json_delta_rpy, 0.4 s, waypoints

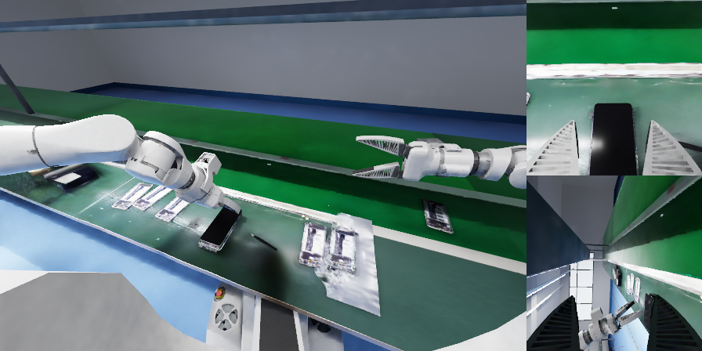R 265 -244 273, 38 91 -16, 0 -17 -99, 107. L 231 176 101, 48 -17 -86, -34 -94 -1, 99. Base. Camera -235 26 572, 81 2 -59, 2 -100 -1

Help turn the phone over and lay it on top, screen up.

{"right": {"position": {"x": 1.0, "y": -0.7, "z": 1.0}, "rotation": {"roll": -0.3, "pitch": -0.3, "yaw": 0.0}, "grip": 0.90}, "left": {"position": {"x": -2.3, "y": 2.4, "z": 8.7}, "rotation": {"roll": 0.4, "pitch": 0.3, "yaw": -0.2}}, "base": {"forward": -0.2, "left": 0.3, "turn_left": 0.0}}
